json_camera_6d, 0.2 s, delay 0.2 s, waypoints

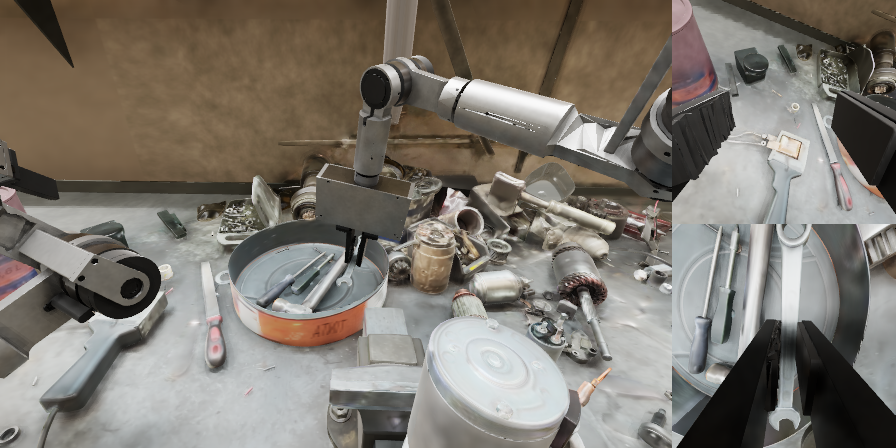R 35 56 583, -6 75 66, 95 25 -19, 11. L -421 -35 419, -2 16 99, 95 -31 7, 72. Base. Camera 441, 1 -87 -49
{"right": {"position": [0.035, 0.056, 0.583], "rotation": [0.309, -0.612, 0.728, 0.949, 0.249, -0.194], "gripper": 0.011}, "left": {"position": [-0.421, -0.035, 0.419], "rotation": [-0.320, -0.936, 0.145, 0.947, -0.312, 0.075], "gripper": 0.072}, "base": [0.000, 0.000, 0.000]}

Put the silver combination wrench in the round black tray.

{"right": {"position": [0.024, 0.096, 0.614], "rotation": [0.258, -0.617, 0.743, 0.964, 0.221, -0.151], "gripper": 0.000}, "left": {"position": [-0.422, -0.035, 0.419], "rotation": [-0.319, -0.937, 0.144, 0.947, -0.311, 0.075], "gripper": 0.072}, "base": [0.000, 0.000, 0.001]}
